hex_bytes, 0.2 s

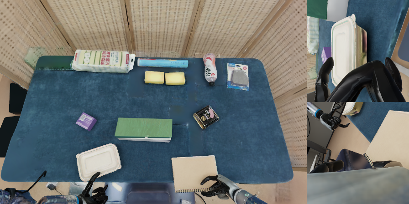R 219 778 -88, -94 33 -4, 27 83 49, 53, tips -10 92 124, -21 136 144, -26 78 90, -36 77 70, -51 84 61. L -211 797 -56, 8 56 82, 18 81 -56, 90, tips 27 72 133, 40 149 140, 37 73 85, 46 78 65, 62 74 56. Camera 859, 1 93 36, 100 -1 0

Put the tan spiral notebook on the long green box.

71575E80E816A4B9B77D7800800800800800800800800800800800800800800800800800800800800800000800800800800800800800800800800800800800800800
